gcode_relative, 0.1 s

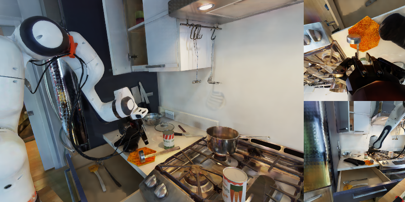R 571 -22 115, 25 -18 -95, 56 83 -1, 39. Camera -8 -572 552, 75 62 -24, 62 -78 -8

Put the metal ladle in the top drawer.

G91 G1 X0.7 Y-2.4 Z0.3 A-0.1 B0.2 C0.5 S38.6
